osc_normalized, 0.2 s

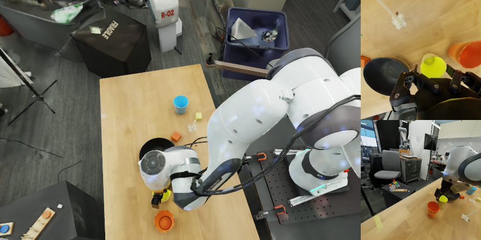R 596 2 71, 0 -1 -100, 32 95 0, 88. Camera 546 222 1006, -6 -50 -86, -99 11 0

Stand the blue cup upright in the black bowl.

[-0.017, -0.042, 0.104, 0.000, 0.000, 0.000, -1.00]
